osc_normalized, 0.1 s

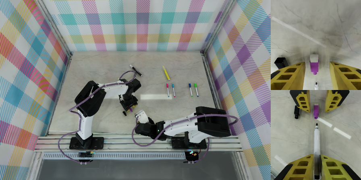R 124 -20 43, 59 38 -72, 56 -83 2, 8. L 228 45 15, -16 -10 -98, 56 -83 0, 37. Camera -169 1 952, 50 1 -87, 0 -100 -1

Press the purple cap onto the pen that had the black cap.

[0.000, 0.000, 0.000, 0.000, 0.000, 0.000, 1.00, -0.006, 0.006, 0.000, 0.001, 0.001, -0.008, 1.00]
